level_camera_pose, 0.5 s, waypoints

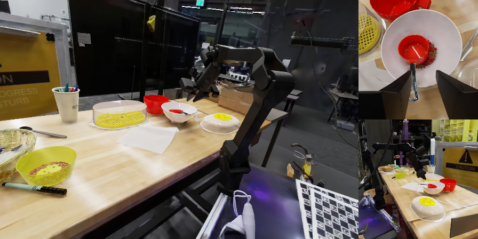R 83 200 759, -36 84 40, 87 15 48, 31. Camera 337, 5 37 93, 99 -13 0
R521550440464584540587515548031

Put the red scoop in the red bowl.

R519549434464585539584512553032
